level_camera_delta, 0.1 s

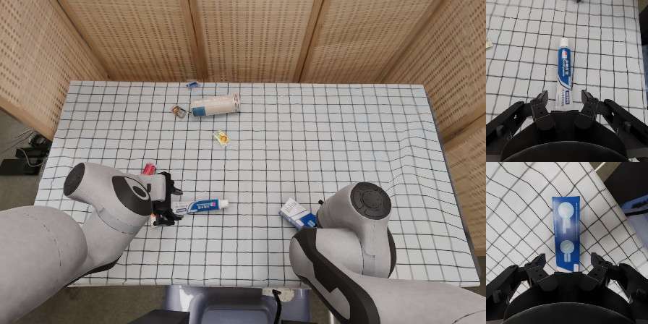R 222 775 106, 0 100 0, -65 0 -76, 85. L -188 797 171, 42 90 4, 10 -1 -99, 64. Camera 857, 1 93 36, 100 -1 0

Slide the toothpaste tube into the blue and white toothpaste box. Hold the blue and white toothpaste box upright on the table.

R499505502500501500500 L503507503501500501501
